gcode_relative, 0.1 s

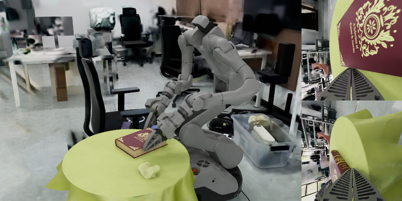R 485 260 25, 69 52 -50, -39 -31 -87, 0. L 571 497 40, 81 11 -58, -58 -8 -81, 0. Camera 970 1691 748, -32 -88 -34, -94 34 0

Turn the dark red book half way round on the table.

T1 G91 G1 X-0.8 Y-3.1 Z0.0 A0.0 B0.0 C0.0 S0.5
T2 G91 G1 X-2.0 Y3.1 Z1.7 A-0.1 B0.3 C-0.1 S12.8
